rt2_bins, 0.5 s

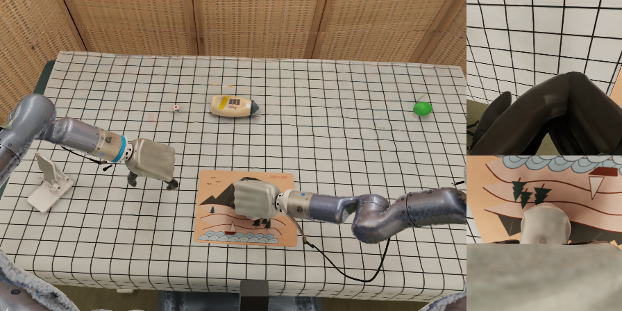R 349 -16 52, 27 -9 -96, -3 99 -10, 56, tips -17 91 124, -32 137 142, -36 80 97, -44 81 71, -62 81 66. L 352 233 111, -17 25 -95, 1 -97 -26, 70, tips 3 83 133, 18 141 147, 22 76 85, 36 79 70, 53 80 66. Camera -5 27 871, 51 2 -86, 4 -100 0

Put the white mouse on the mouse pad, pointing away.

0 126 141 117 128 127 128 228 128 128 128 128 128 128 128 128 128 128 128 128 128 128 128 128 128 128 128 128 128 66 128 128 128 128 128 128 128 128 128 128 128 128 128 128 128
